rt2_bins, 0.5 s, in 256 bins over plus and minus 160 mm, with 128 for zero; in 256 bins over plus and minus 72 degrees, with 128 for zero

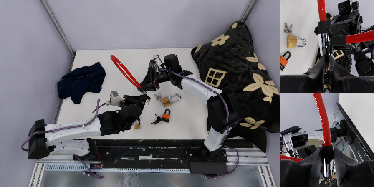R 285 38 247, -7 96 -26, 5 -26 -96, 25. L 225 23 256, 93 -22 -29, 23 -28 93, 8. Camera -163 2 965, 50 5 -87, 2 -100 -4

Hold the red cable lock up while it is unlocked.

0 132 132 142 125 114 131 255 135 121 148 129 132 130 255
